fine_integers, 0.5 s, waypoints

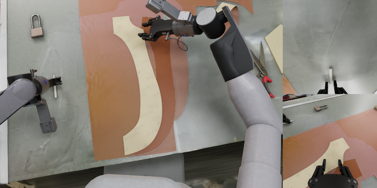R 591 1 93, 27 74 -62, 94 -35 0, 35. L 425 337 16, 42 9 -90, -18 98 1, 16. Camera 143 0 851, 27 1 -96, 1 -100 -1
59129,55,9324,-20115,-14027,-9758,3509,42480,33670,1580,-2382,26898,709,1565

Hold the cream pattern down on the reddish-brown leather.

59128,50,9299,-20122,-14013,-9767,3480,42367,33306,1542,-2298,26937,590,1556
